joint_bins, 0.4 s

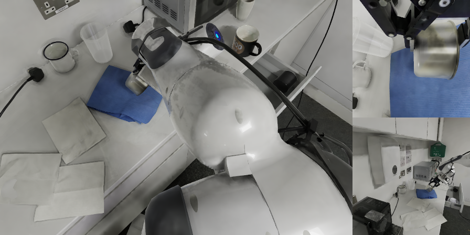R joints -13 13 -4 -117 59 139 -9, 656 -103 95, 50 42 -76, -59 -48 -65, 58. Camera 173 38 741, 40 -23 -89, -49 -87 0

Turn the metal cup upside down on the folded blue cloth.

118 132 132 119 178 117 80 55
